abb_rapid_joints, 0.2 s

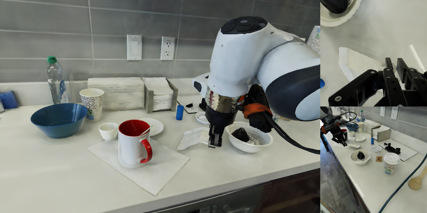R joints -9 -1 25 -148 -37 147 13, 443 84 73, 16 -30 -94, -55 76 -34, 11. Camera 217 506 395, 67 -60 -44, -64 -77 8
MoveAbsJ [-8.8,-0.9,25.0,-148.4,-37.4,146.9,13.5], vmax, fine, tool0;
g_MoveTo 11.1;

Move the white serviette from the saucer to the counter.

MoveAbsJ [-9.0,1.9,24.9,-150.8,-46.3,151.3,24.6], vmax, fine, tool0;
g_MoveTo 0.1;
